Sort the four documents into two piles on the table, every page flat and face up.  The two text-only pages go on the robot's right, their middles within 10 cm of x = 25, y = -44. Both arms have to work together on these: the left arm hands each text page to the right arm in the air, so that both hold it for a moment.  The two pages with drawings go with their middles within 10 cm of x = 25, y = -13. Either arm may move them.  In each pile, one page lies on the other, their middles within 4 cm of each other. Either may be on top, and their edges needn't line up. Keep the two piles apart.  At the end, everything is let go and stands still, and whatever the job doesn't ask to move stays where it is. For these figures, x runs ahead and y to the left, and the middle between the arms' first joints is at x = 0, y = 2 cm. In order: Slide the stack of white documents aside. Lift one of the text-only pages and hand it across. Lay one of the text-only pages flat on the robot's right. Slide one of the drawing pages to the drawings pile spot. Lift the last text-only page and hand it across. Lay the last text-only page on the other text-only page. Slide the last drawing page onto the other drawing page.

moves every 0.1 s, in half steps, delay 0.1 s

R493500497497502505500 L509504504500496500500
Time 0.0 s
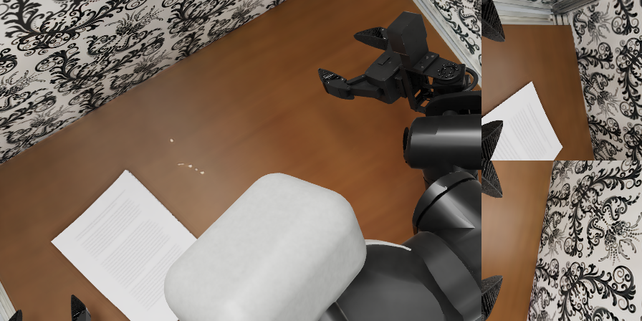C577 R539731355443560556571502571093e587719247 L408760245476557579596503527093e486694141

R485502495494504508500 L515506509502494501500
R469500490487508518490 L540516523504486500486e516484494
R454498485484510526490 L556522531506478501486e525482494
R446498484481512531483 L586530542507476499475
R444498483480514533487 L592532549509472500481
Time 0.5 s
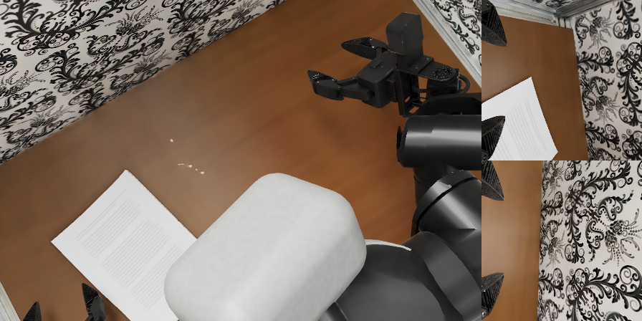C577 R532732352438558553574520565085e581721247 L414763249464554576591505540080e490692141

R452496484481514531484 L596536554511470496475e546506528
R453500483479516532489 L595536553510468498483e516512518
R451506477474518537485 L591532551509474500478
R446506475471520539489e537484462 L588530552510478498485
R446508473467522542484e534482456 L569526541508480497483e492532527
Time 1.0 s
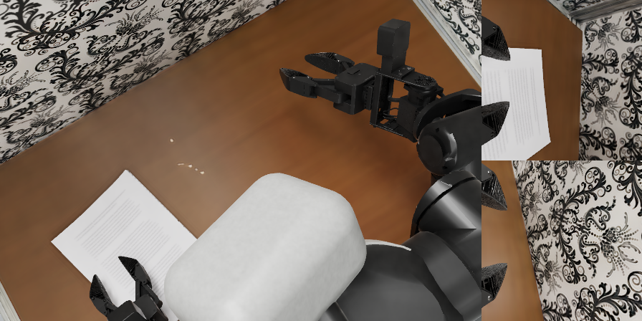C577 R519731349430548552571545554064e582720245 L434771260443548567577503564048e499695148

R447512471465520541488e528480454 L557520535505484498489e483532523
R454522470472514531486 L537512526504492500491
R459518474480510524490 L527506519504496500495
R469510481485506517492e518488480 L510502507
R480508486490502511495e524490491 L505500504e453516492
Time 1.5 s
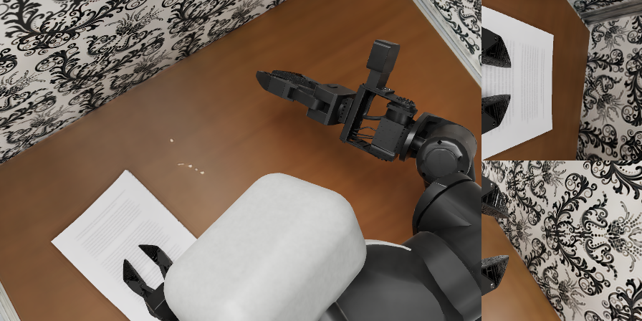C577 R508732344425538554559574532046e586717236 L444774266436546562569500572033e498700153

R493508492 Le450516488
R496506494 L503496508
L505498504
L499500502
hold
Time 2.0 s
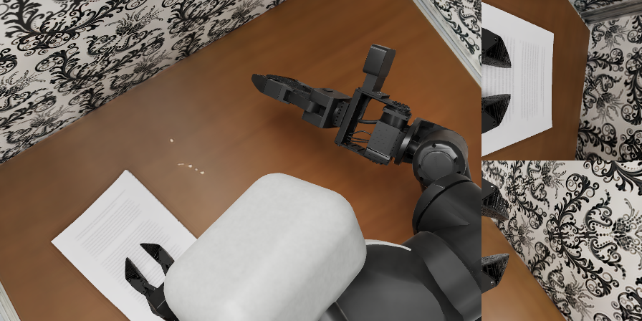C577 R506733343424537553557577529043e589715235 L445774266436545562569500572032e493702152

hold
hold
hold
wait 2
L535506529
L568510558
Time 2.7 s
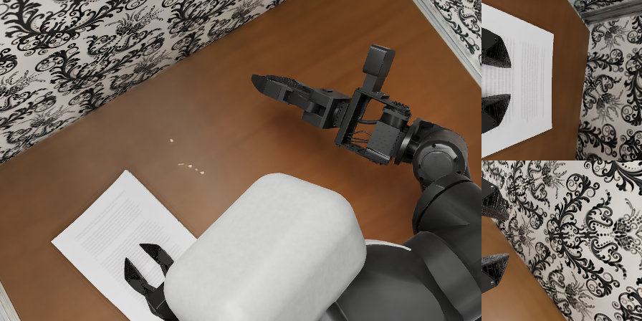C577 R506733343424537553557577529043e589715235 L445775267435545561569500572032e493703153

L586512575501500498494e506540558
L583512574499500497494e492542560
L563508558500504500494
L546506539
L521516516e476522520
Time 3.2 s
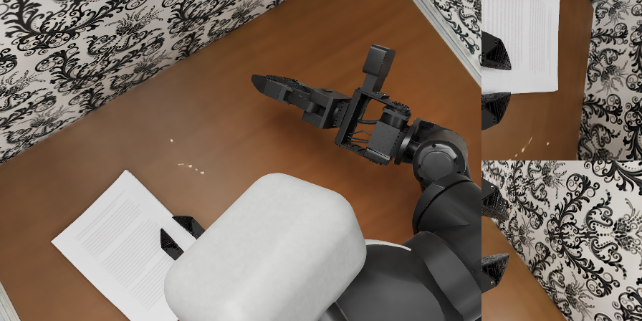C577 R506733343424537553557577529043e589715235 L462777281435545561569500573027e494710164

L507522508e462524515
L500522504
L503518503
L504510502500500500492e465514508
L504504502501500498492e455516506
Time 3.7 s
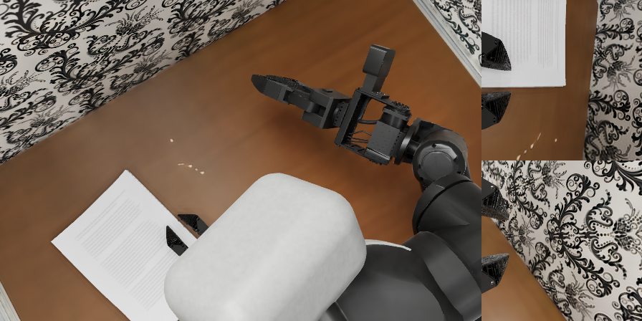C577 R506733343424537553557577529043e589715235 L463782282435545561568500573025e490714168

L505500503500504500476
L506502501500502500479
L503502499498500499487
L503504499498500499492
L501502498500500500492
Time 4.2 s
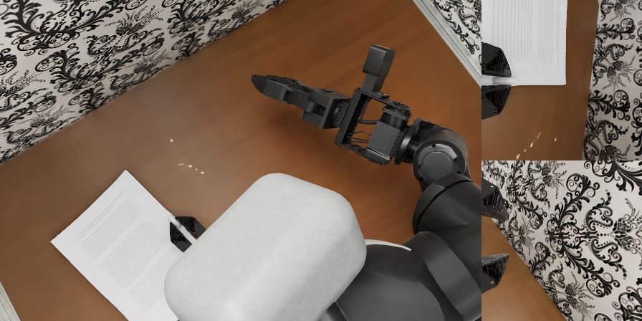C577 R506733343424537553557577529043e589715235 L463782283435545561569500573009e484716168

L501502498500500500492
L494500499500506500492
L488500503500512500492
L475500502499520502492e424502478
L466498502499526502492e404498473
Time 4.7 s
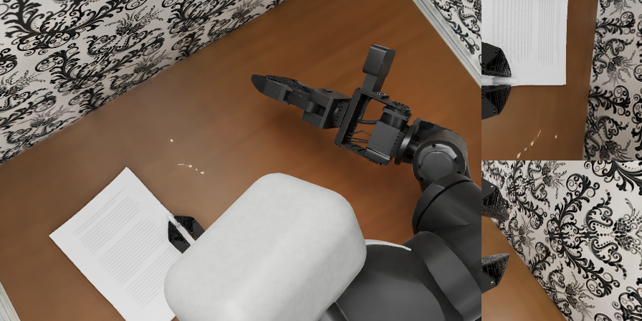C577 R506733343424537553557577529043e589715235 L462782283439545565573499569009e480715166

L461496504499530502492
L462496502499528502492
L464496501499522502492
L472496503499516502492
L488496503501508503514
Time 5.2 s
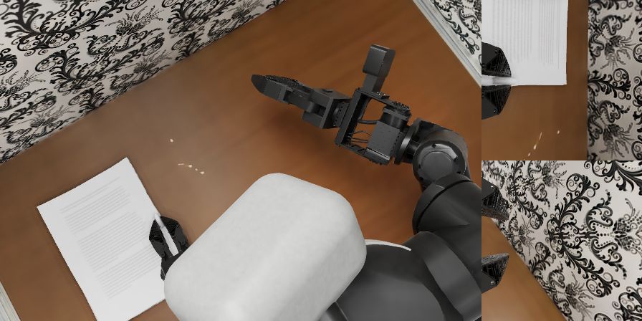C577 R506733343424537553557577529043e589715235 L455782284455546577586500551009e462713160

L496494505501502503514
L500494504500500500511
L500494504500500500505
L518494513
L536494521
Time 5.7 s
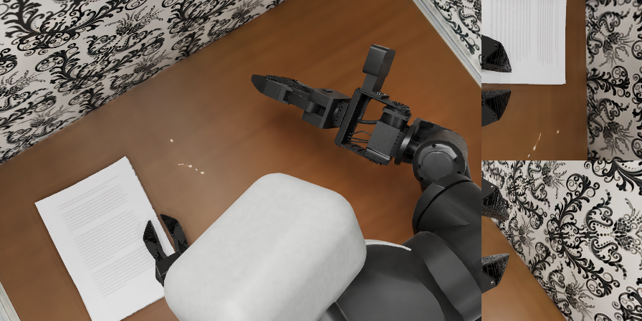C577 R506733343424537553557577529043e589715235 L454781284456546577587501549021e460713160

L548494529
L546494528
L546494528
L547494526
L547494526
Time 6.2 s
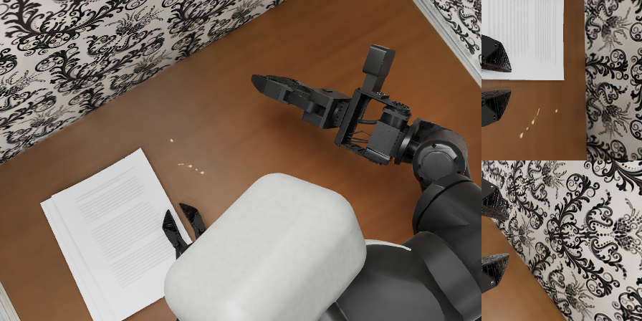C577 R506733343424537553557577529043e589715235 L465780290456546577587501549021e467716165

L546494528
L546494528
L546494528
L534484507
L523472489e484498492
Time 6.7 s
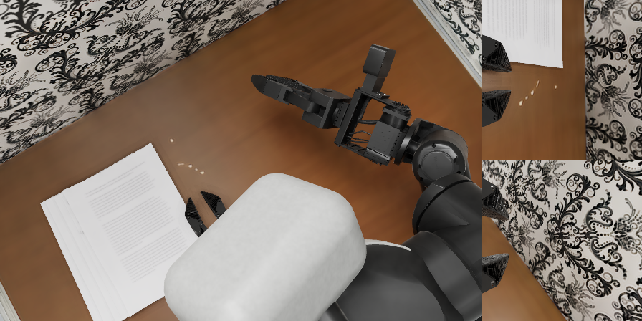C577 R506733343424537553557577529043e589715235 L476779296456546577587501549021e473718171

L511480485e478498490
L508492497
hold
L499496502
hold
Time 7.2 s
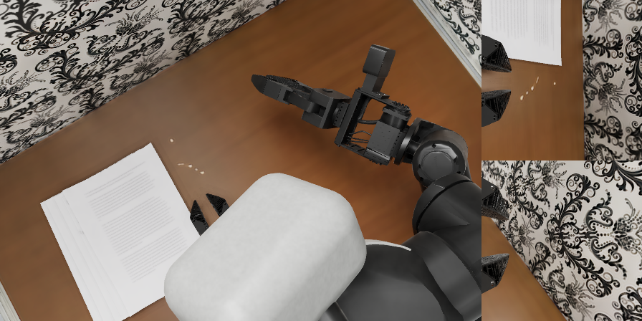C577 R506733343424537553557577529043e589715235 L478776294456546577587501549021e471718170

hold
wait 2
L483504490
L465506480500498500500
Re536488508 L455508475
Re550484512 L457506474503496499500
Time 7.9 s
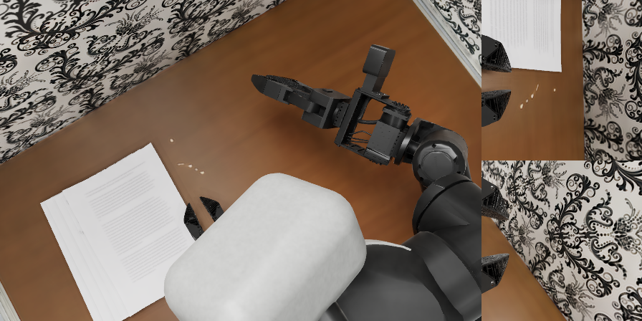C577 R506732343424536554557577529043e589715235 L474777292456546577587501549021e469718168

R499508493 L474512484
L495520496
Re544482514 L505520503
R501496503e560476519 L505512504
R499508493 L503504503500500500478e490504508
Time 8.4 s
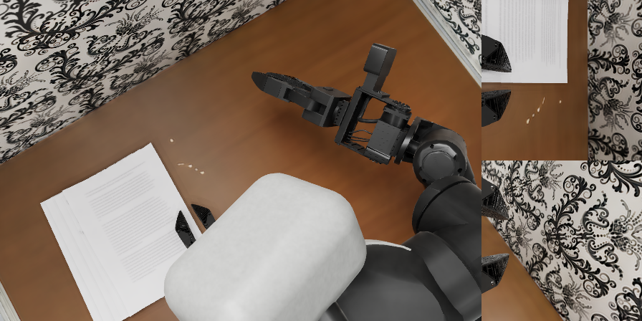C577 R506732343424536554557577529043e597713237 L470781289455546577586500551021e467717167

R499504497 L501500503500500500478e486502507
R476488485496500498500e536486523 L486470526503506499486
R453478469493498497500e534490531 L475446548503510497492
R431472453493492497500 L461422570508512493492
R433468460493492497500 L458420577509514486492
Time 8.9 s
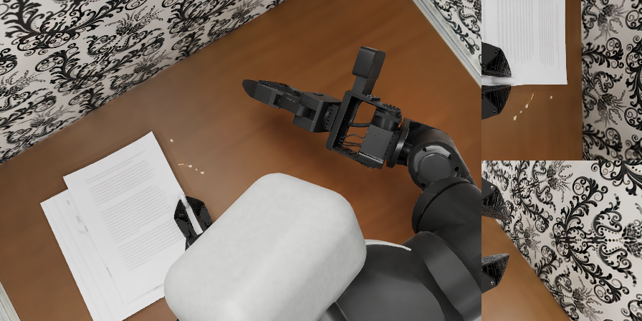C577 R500731339424541551559576527043e602711241 L468775295460547579589498546009e462718169

R433464460493494497500e496512542 L457408575513512482492
R433464460495494497500e497512545 L461402570515510478492e471500515
R431468455493492497500 L473394554514508475492e484500510
R433468458492494498500 L478386543514504475492
R433466458492494498500 L490374531514504474492
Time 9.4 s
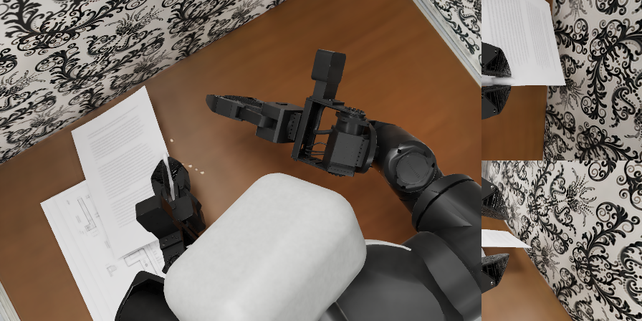C577 R485725329424548545562575525043e597715250 L462753311478546586590476536009e453718172

R434470456492494498500e474516552 L495370520514502474492
R434468456492494498500e473514558 L497380512514500475492
R434474452491492496500 L498394510513500477492e520510514
R434500480494496499500 L497426507509498486492e520508514
R437528513e474506547 L494452504504496491492
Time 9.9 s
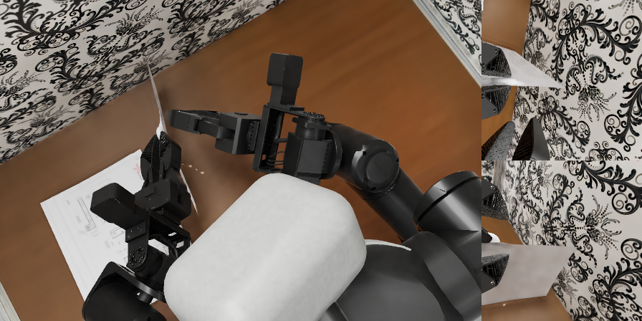C577 R469718320424552539563574524043e585720259 L463726314490540591583453530009e453719175

R453544520e493498552 L499482502
R462540515 L495490502
R476530509497500497487 L496498500
R486522507496500498487
R496514505498500499478e518492533
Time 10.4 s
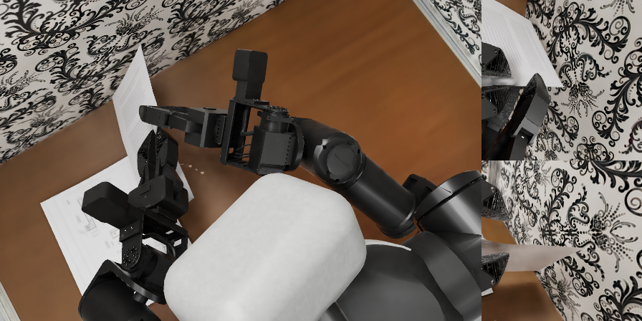C577 R457724324424552538562575523037e579722267 L463722315491540591581450530009e454719176

R501514503498502499484e524490533
R503514499499500497472
R502514496497500497478
R504512500497502497487
R509512500496502498492e515494511
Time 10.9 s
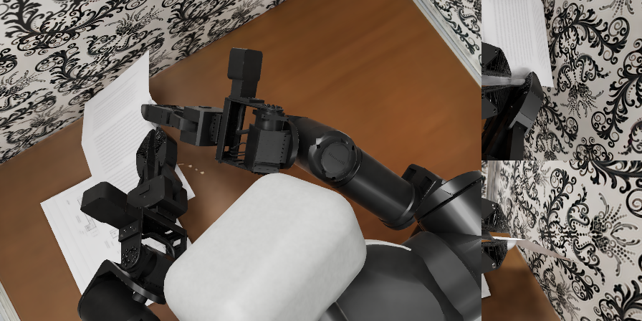C577 R456724325423552538562575524009e580721271 L462722315490540591581450530009e454719176

R509512500498502499492e517494510
R509514500499502497492
R507514499
R507512499
R506510501
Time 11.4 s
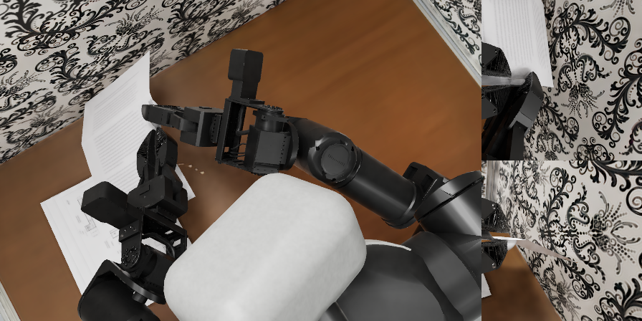C577 R456724325423552538562575523009e581720271 L463722315491540591581450530009e454719176

R504508500
R504506500
R502506501
R502506501
R502506501
R502504501
R502504501
R502504501
R502504501
R502504501
R502504501
R502504501
R502504501 L498498499502500501514
R502504501 L498498499502500501510
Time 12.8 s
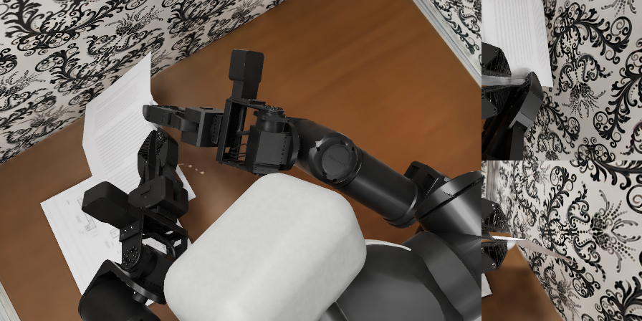C577 R456725324424552538562575523009e582720272 L463722315491540591581450530009e454719176

R514504502 L496498498500500500522
R521492498499500506493 L504512495496502498516
R547496502499504506493 L496508494497502501511
R566498504499508506493 L494506493
R597498510500510509493 L493510492
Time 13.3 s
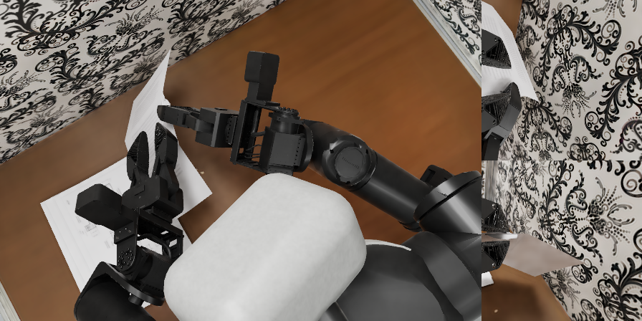C577 R464727325425552540563575521009e590717268 L460719314489538592581450530030e453719175

R617500510499512511493e618444440 L493512490
R634508511498514510493 L492530488494502504500
R636508510498514510493 L494546489492502507500
R642510513498514508493 L497576488490502513500
R643510511498514508493 L501594489490502517500
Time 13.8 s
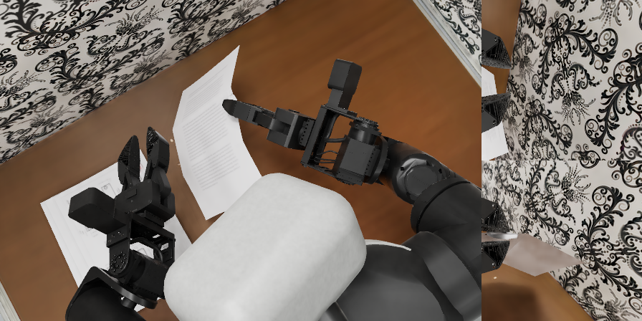C577 R494728329425545548557581513009e617701253 L456723313487539591583454531031e451718173

R644510512498516508493e554398402 L507620485486502520500
R644510514498516508493e531406404 L509632485485502524500
R645510516498516508493 L516636474483500523500
R646512517498516508493 L521630468484498521500e534500485
R646510517498516508493 L532620451484496519495e544498476
